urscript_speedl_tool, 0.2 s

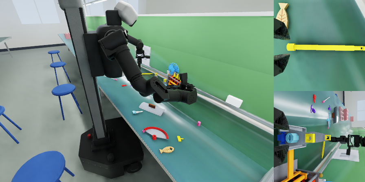R 260 515 935, -37 30 88, 92 0 39, 32. L 28 619 1530, -1 100 0, 9 0 -100, 29. Camera 647, 0 51 86, 100 0 0

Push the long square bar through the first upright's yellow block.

speedl(in_tool([0.000, 0.000, 0.000, 0.00, 0.00, 0.00]), a=5) # right
rq_move(166) # right
speedl(in_tool([-0.003, -0.002, 0.056, 0.00, 0.00, 0.00]), a=5) # left
rq_move(165) # left
